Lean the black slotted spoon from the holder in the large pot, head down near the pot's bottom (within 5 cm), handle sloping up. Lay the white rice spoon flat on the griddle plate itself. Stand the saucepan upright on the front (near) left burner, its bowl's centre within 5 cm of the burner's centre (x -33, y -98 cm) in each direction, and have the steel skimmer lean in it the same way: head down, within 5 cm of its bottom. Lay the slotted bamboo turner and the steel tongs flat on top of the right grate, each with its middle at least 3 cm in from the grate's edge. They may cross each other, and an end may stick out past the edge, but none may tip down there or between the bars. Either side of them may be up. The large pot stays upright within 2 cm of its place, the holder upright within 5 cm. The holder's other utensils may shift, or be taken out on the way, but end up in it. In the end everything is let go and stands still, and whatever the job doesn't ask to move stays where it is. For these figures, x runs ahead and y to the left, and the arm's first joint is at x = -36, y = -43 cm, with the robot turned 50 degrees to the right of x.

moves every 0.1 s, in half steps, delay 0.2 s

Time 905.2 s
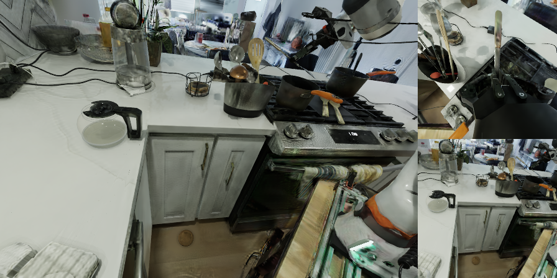C539 R598544461453579540563499577015e651470321

hold
hold
hold
hold
hold
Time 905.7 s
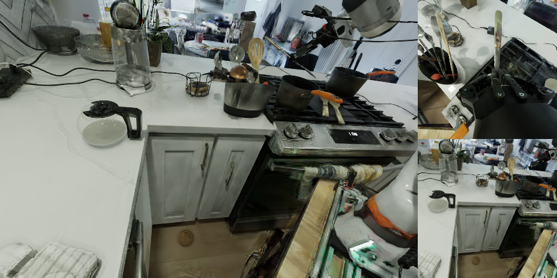C539 R598544462453579539564500577015e650470322

hold
R503514497506500507490
R505530493510500513490
R513558488520498521490
R515582482528498528490
R519598473530498529490
R520602465527500525490
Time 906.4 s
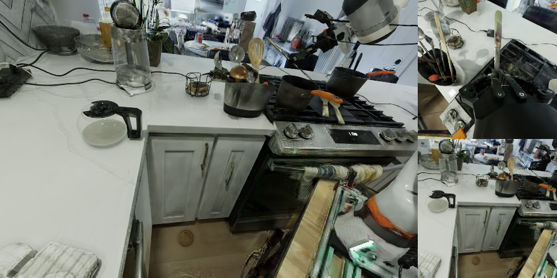C539 R599548462447573543564502576015e651470323

R517588462521498517490
R512574464516498513490
R506558468512496509490
R505550472509498505490
R502536477506498502490
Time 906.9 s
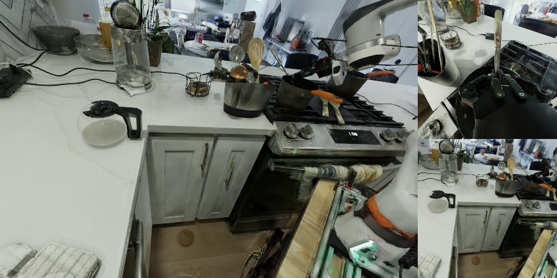C539 R603564460438559552565501576015e657471326

R499526480
R499524480
R497522480
R497522480
R497522480
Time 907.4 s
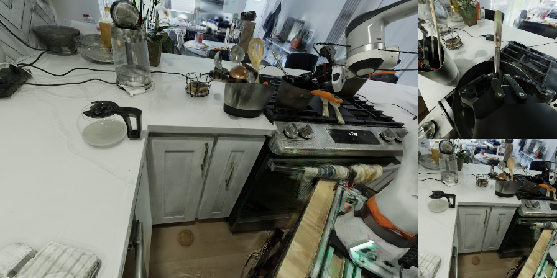C539 R604566459436555553565501576015e660472328

R498522482
R499516487
R501512492
R500508494
R501504496
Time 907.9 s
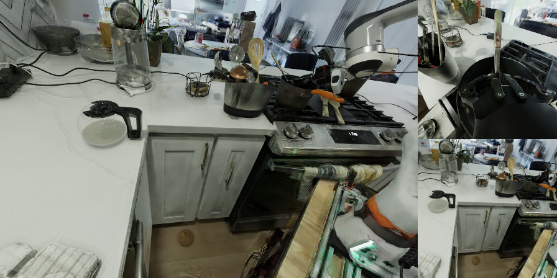C539 R603568457436556553564500577015e662473328

hold
hold
hold
hold
R499500502501500498528
R499500502501500498528
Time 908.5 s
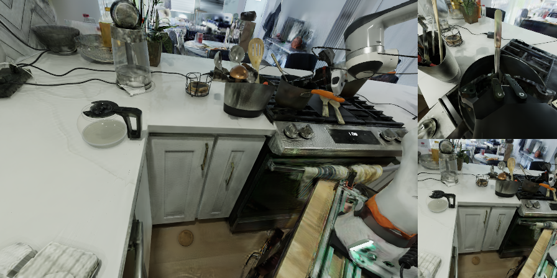C539 R604569457436556553564500577015e663473328

R499500502500500500527
R501498503500500500518
R503498503500500500509
R503498503
R503498503
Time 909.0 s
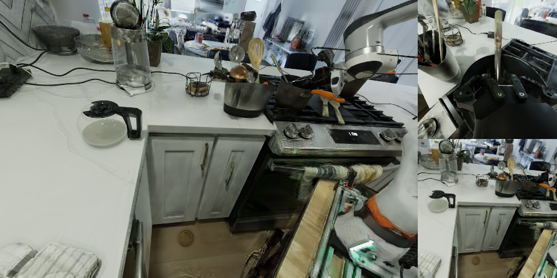C539 R603570456437556553564500577043e663473328

R503498503
R503498503
R503496503
R501496503
R501498503
R508482495
R518468486
R528440472
R532422457496496505500
R517418451492488510500
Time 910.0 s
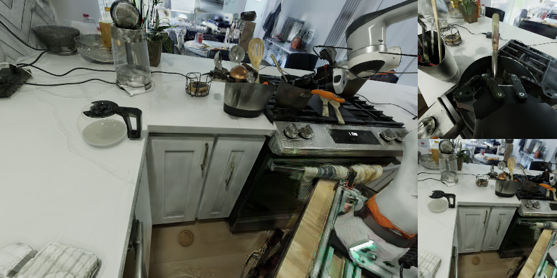C539 R606567457438557554564498577043e664473326

R502420449488482515500
R482424452482472519500
R465426457478466519500
R441426464472456521500
R425428473468450522500
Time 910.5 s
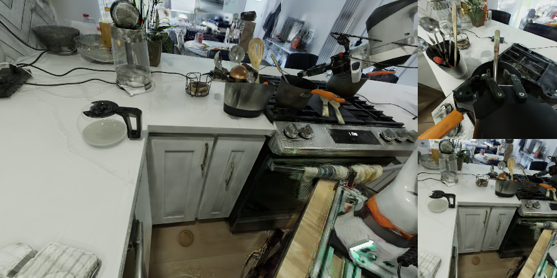C539 R608554451430557544556505583043e666473316

R400444487465448519500
R388466502464450514500
R401480513474464505500
R410492523482470497500
R426498520492476493500
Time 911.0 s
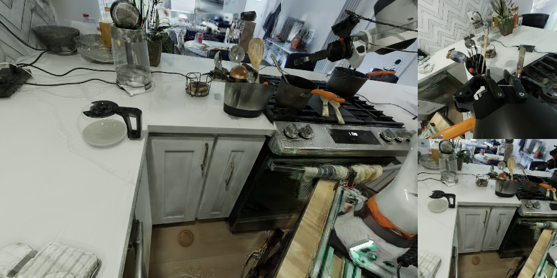C539 R594541444411546508524531592043e659472325

R417500519491472496500e286542593
R411518515488472498500
R405534512487474499500
R424548509490482498500
R440546507494490498500
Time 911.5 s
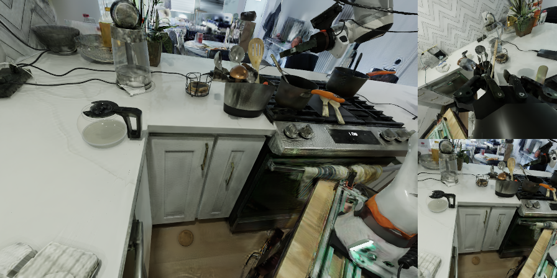C539 R577537445410542488506539592043e627474338

R468526505496494499500
R486504503
R497490503
R500488504
R499488504
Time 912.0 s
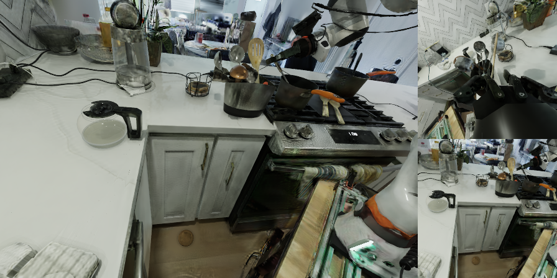C539 R567545445413545481502542591043e616479344

R497490501
R497494501
R497498501
hold
hold
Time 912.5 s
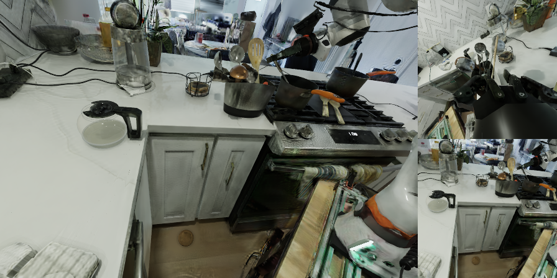C539 R568544445412543481501542591043e616479345

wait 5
R482508495
R463518490
R441528486502500501500
R429538483
R432540487
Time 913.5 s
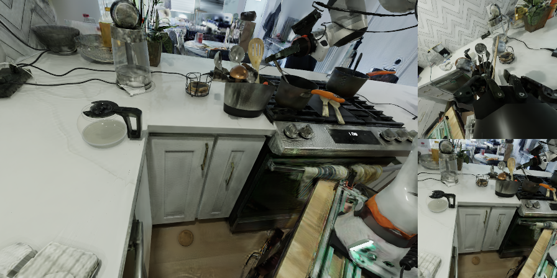C539 R565544445412542480500543590043e615480345

R442538488
R466526493
R486518497503504499500
R498510499504506500500
R500506500504506500500
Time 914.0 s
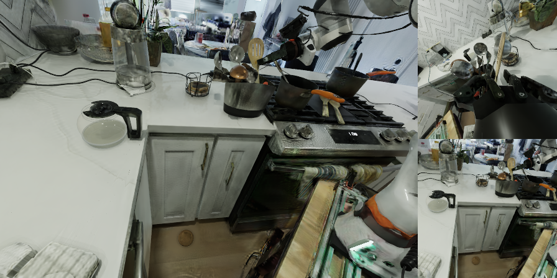C539 R554549442412543478499543590043e611481344

R500506500504506500500
R499504497
R498502495
R498496493
R500492494
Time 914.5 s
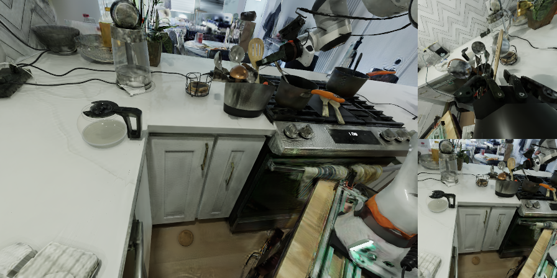C539 R554551443412544480501542591043e611481344

R501492496
R503494499
hold
hold
R500504500
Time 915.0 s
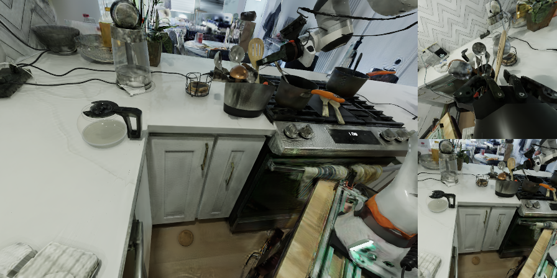C539 R554550442411543482501541591043e613479342

R500506500
R500504500
R500504500
R500504500
R500504500
R500504500
R502504501
R502504501
R502504501
R501504503
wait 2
R499502502500498500460
R499502502500498500460
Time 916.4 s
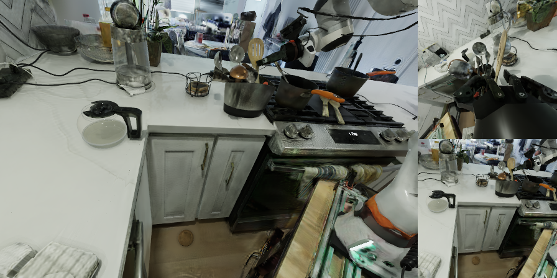C539 R554550442412543482501541591043e613479342

R499500502500498500461
R499498502500500500470
R499496502500500500480
R501496503499500502490
R502496501499500502494
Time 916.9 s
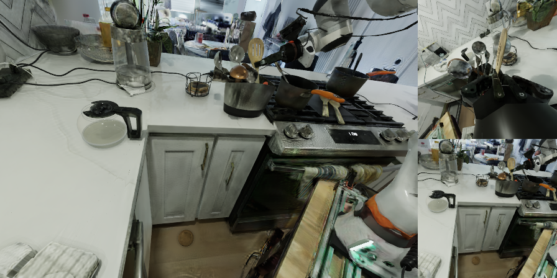C539 R554551442412544482501541591008e612480342

R502496501499500502494
R500496500499500502494
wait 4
R495480507
R492460514
R485422527502500501494
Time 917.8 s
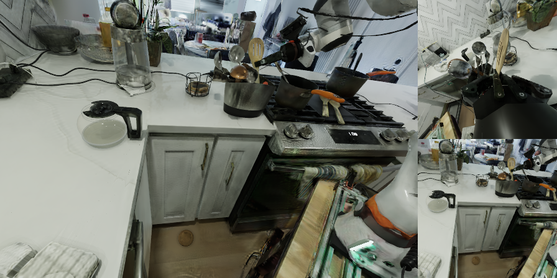C539 R554550443412543481501541591006e613480343

R481392538502500501494
R476362546503500503494
R473344552505502504494
R477352547507500503494e512504520
R481368542509500499494
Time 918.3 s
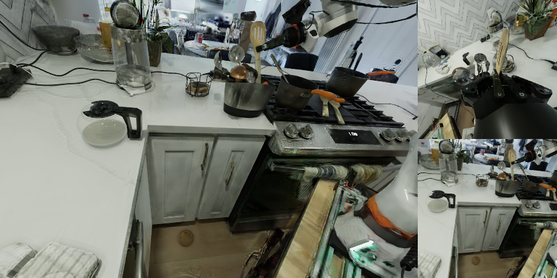C539 R552534448411542482500537593006e613480344

R494402528511496494494
R505426515513492488494
R523456501521486478494
R539478489527480470494
R555488480536474462494
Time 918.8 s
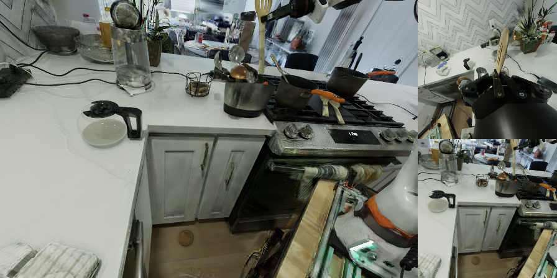C539 R551511454412545484496528596006e616480346

R567490477545470457494
R573486473549468457494
R573480466549468457494
R571476461551466458494
R571474461550466459494
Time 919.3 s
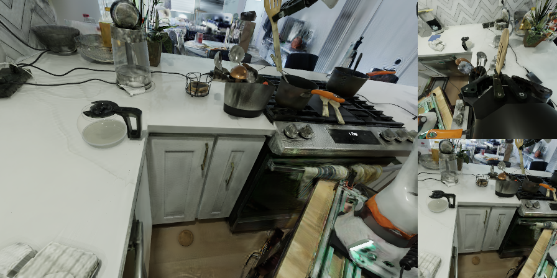C539 R562510451429568484485507599006e617479344

R571474465551466462494e602452426
R571476465551464464494e661454434
R574486464545460468494
R573492460541454473494
R577504461532450474494e677492470
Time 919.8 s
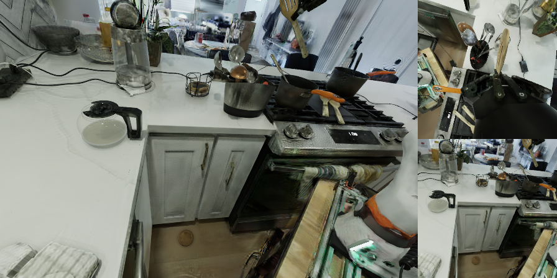C539 R578507447460592498463486592006e626473335

R580514465528448472494
R587530474521444467494
R592544480516442463494
R602556486507440460494
R610564487500440455494
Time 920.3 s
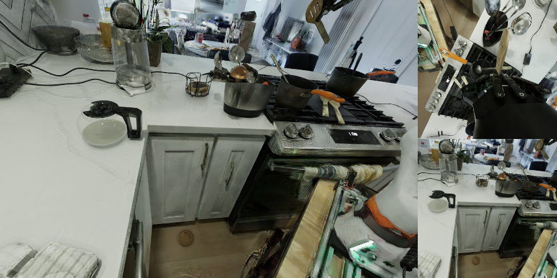C539 R598505442485598509436483575006e649471329

R619568492495440451494e526502489
R621568493494442450494e523502485
R622570496492442450494
R624570497491442447494
R627574498490440449494
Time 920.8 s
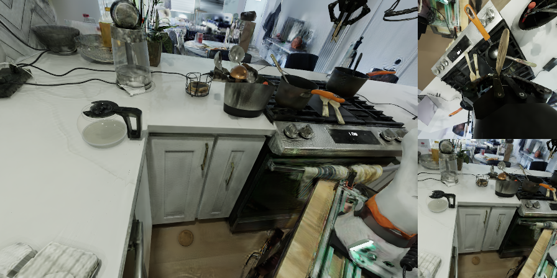C539 R623514442513599509414507550006e656471327

R629578499490440449494
R632588504490440453494
R631598510491440456494
R628608518494442461494
R623616520494442466494
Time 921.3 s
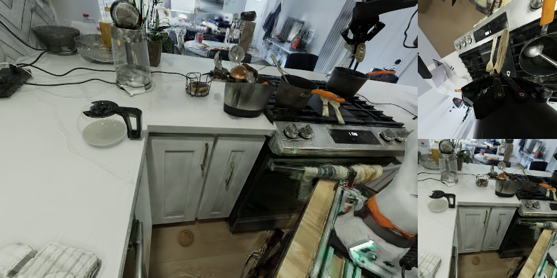C539 R652524443546588511413543523006e661472323

R617624524494446470494e558518462
R612630526493450474494e544514470
R607636529493454478494
R604636532493458480494
R600638535492462482494
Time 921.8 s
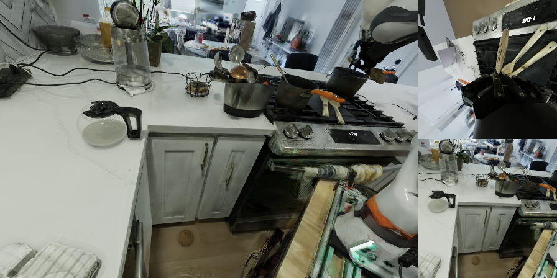C539 R683542446564574521424565501006e670474317

R597638538492464482494
R584626539494468483494
R570614540493470484494e444490577
R542588536494476487494e458494570
R524562533496480488494
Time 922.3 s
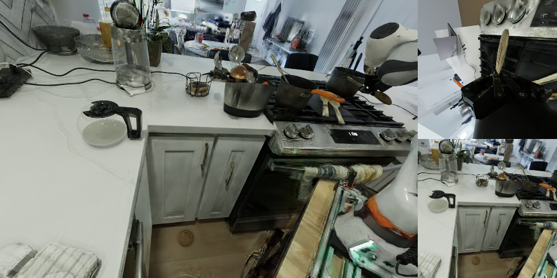C539 R709564450568567530433573488006e671475320

R497532531499484491494
R477520527501486496494
R468518522502488501494
R465520519501488503494
R466520517501490503494
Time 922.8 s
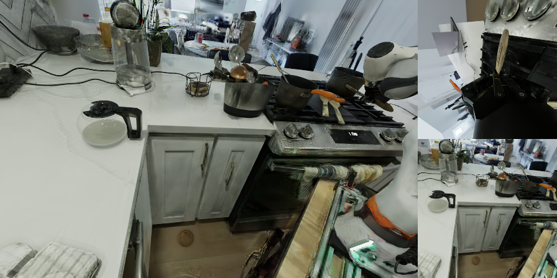C539 R718571453571563531439577483006e669475327

R466520517501490503494
R470518512501492503494
R479514505499494502494
R490512498
R498508495
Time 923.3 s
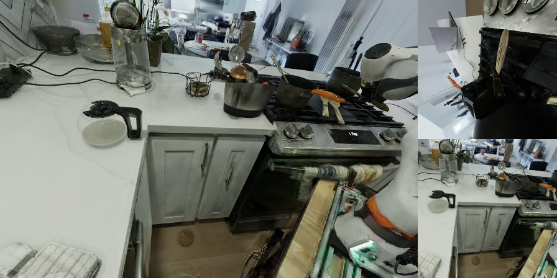C539 R714573455569563535439577481006e668475329

R500506496
hold
hold
hold
hold
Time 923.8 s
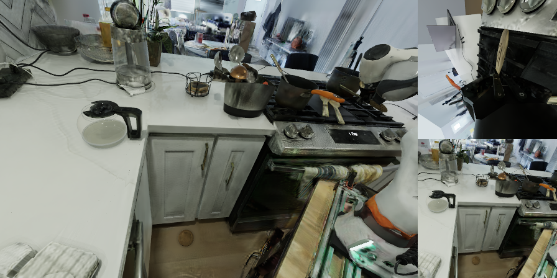C539 R714574455569564535439577480006e668475329

R503518508498498499494
R508536514496496499494
R506554517496496499494
R505566519496496500494
R504564517
R502558516
R503540514
